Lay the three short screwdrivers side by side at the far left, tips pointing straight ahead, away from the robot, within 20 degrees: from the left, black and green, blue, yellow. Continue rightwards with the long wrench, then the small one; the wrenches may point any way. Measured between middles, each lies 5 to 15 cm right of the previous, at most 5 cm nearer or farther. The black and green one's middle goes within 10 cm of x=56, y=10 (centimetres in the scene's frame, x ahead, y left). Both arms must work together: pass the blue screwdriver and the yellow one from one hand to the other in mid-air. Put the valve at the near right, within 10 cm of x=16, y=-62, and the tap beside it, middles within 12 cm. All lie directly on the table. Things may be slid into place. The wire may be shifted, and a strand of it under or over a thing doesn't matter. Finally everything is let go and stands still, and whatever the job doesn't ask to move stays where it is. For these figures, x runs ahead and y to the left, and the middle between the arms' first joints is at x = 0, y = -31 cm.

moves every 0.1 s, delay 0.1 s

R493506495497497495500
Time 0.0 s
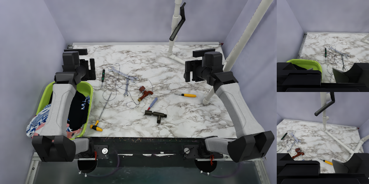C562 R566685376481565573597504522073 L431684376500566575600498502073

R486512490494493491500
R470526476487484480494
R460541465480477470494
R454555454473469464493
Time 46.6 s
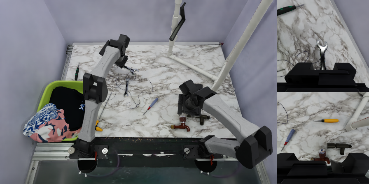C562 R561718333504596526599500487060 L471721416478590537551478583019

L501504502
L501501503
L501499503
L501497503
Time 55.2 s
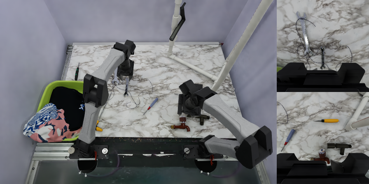C562 R561718333504596526599500487060 L478720390502599515600499493041

L499506499
L500505499
L500505500
L500504500
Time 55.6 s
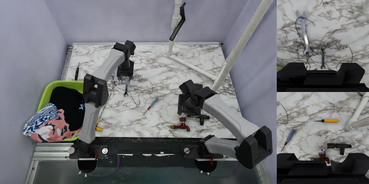C562 R561718333504596526599500487060 L478720389502599514600499493041

L500504500
L500504500
L500502500
hold
hold
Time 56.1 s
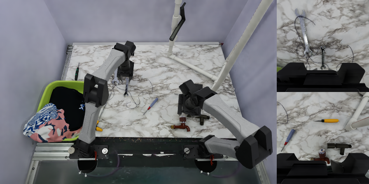C562 R561718333504596526599500487060 L478721389502599513600499493041

hold
L500507500
L501514499499500501500
L501528499498499501500
L503537502499499501500
L503541505
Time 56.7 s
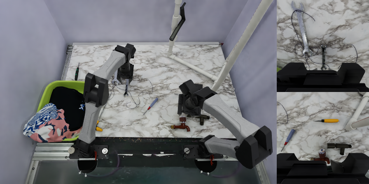C562 R561718333504596526599500487060 L477727387500600509600501494041

L504539507
L505526510503499499500
L506514513505500498500
L506504513505500498500
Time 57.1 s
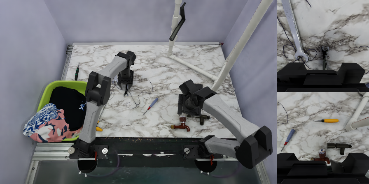C562 R561718333504596526599500487060 L477739386498600505600502494041

L506502512505500498500
L506502512505500498500
L506502512505500498500
L506502512505500498500
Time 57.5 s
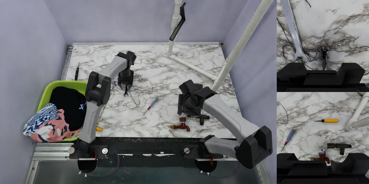C562 R561718333504596526599500487060 L477739386498600505600502494041

L506502512505500498500
L506502512505500498500
L506502512505500498500
L505501511505500498470
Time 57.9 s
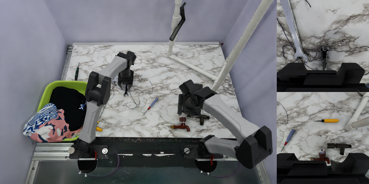C562 R561718333504596526599500487060 L477739386498600505600502494041

L505501511505500498470
L504501508504500499483
L502501505
L502501504
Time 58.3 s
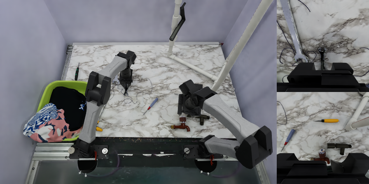C562 R561718333504596526599500487060 L478739387500600507600501494015

L502501504
L502501504
L502501504
L502501504
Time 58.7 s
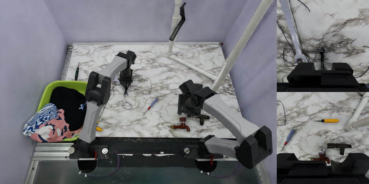C562 R561718333504596526599500487060 L478739387500600507600501494015

L502501504
L502501504
L502501504
L502501504
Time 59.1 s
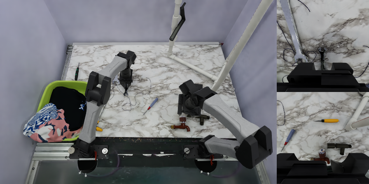C562 R561718333504596526599500487060 L478739387500600507600501494015

L502501504
L502501504
L502501504
L502501504
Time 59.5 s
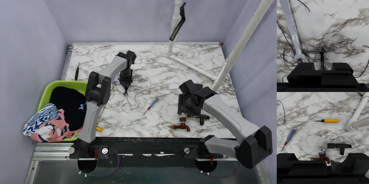C562 R561718333504596526599500487060 L478739387500600507600501494015

L502501504
L502501504
L502501504
L502501504
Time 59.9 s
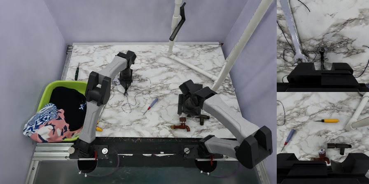C562 R561718333504596526599500487060 L478739387500600507600501494015

L502501504
L502501504
L502501504
L502501504
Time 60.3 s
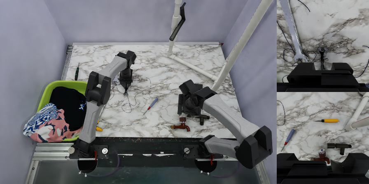C562 R561718333504596526599500487060 L478739387500600507600501494015

L502501504
L502501504
L502501504
L502501504
